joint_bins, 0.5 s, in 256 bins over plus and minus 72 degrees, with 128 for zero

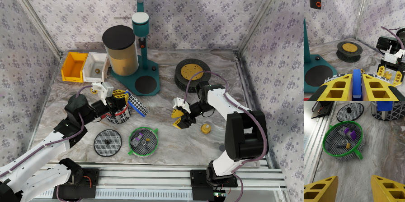R joints 8 96 60 -64 -55 -83, 234 -137 115, -21 79 -58, 96 6 -27, 41. L joints -31 59 33 19 23 -11, 277 73 267, 61 -79 -11, -75 -62 23, 9. Camera -84 -49 877, 48 2 -88, 1 -100 -2

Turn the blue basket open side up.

108 72 95 140 163 187 114 161 152 170 92 135 134 0
